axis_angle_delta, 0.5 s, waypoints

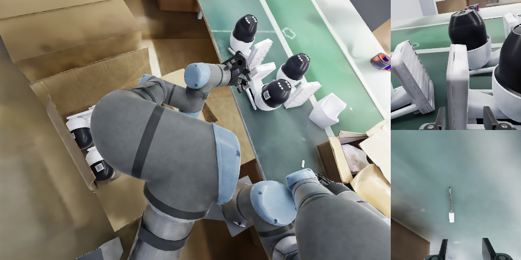R -18 -557 94, 46 -45 -77, 70 71 0, 41. L 440 -493 118, 7 -91 -40, -99 -1 -15, 45. Camera 123 54 727, 25 -36 -90, -41 -88 24

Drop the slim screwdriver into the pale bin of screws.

right position: 2.9 -4.8 -4.4; rotation: 0.51 0.49 -0.70 11.7; gripper: 4.1
left position: 0.0 0.0 0.0; gripper: 4.5
